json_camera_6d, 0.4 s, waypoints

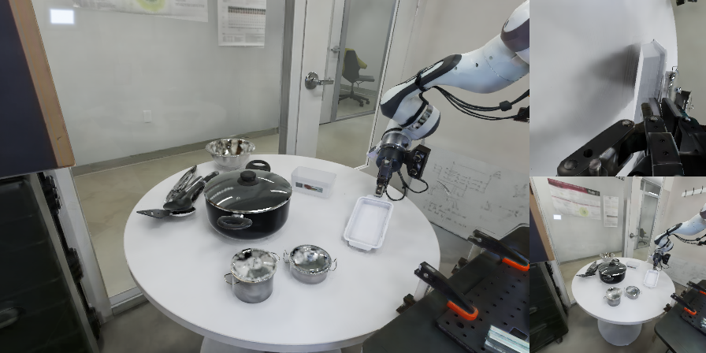R 331 52 875, -45 75 -49, -20 -62 -76, 5. Camera 518, 3 -89 -45
{"arm": {"position": [0.331, 0.052, 0.875], "rotation": [0.872, 0.240, -0.426, -0.203, -0.615, -0.762], "gripper": 0.005}}

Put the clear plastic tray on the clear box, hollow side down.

{"arm": {"position": [0.331, 0.030, 0.860], "rotation": [0.864, 0.239, -0.444, -0.210, -0.630, -0.747], "gripper": 0.000}}
